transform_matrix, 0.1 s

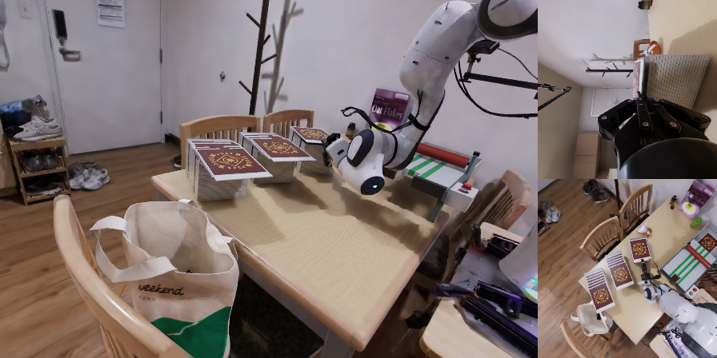R 677 -100 138, 84 -55 1, 1 -1 -100, 4. Camera 152 821 439, 58 -70 -42, -71 -68 15
matrix: -0.546 0.006 0.838 0.677 -0.838 -0.006 -0.546 -0.100 0.002 -1.000 0.008 0.138; gripper: 0.004

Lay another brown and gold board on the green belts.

matrix: -0.550 -0.001 0.835 0.669 -0.835 -0.002 -0.550 -0.100 0.002 -1.000 0.000 0.150; gripper: 0.000
